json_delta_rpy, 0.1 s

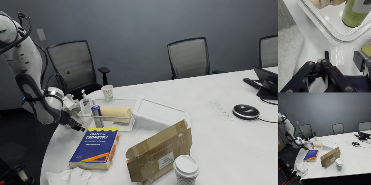R 571 240 34, 55 -17 -82, -29 -96 1, 50. Camera 124 -535 637, 72 52 -45, 54 -83 -10

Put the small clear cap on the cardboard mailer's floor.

{}
